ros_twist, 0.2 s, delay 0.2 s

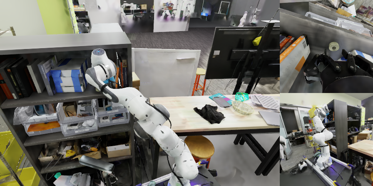R 606 372 554, 47 3 -88, -8 100 -1, 66. Camera -451 469 1129, 78 -32 -54, -37 -93 0

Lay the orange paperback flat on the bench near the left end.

twist: {linear: {x: -0.103, y: -0.031, z: 0.041}, angular: {x: 0.00, y: -0.20, z: -0.10}}
gripper: {position: 0.065}
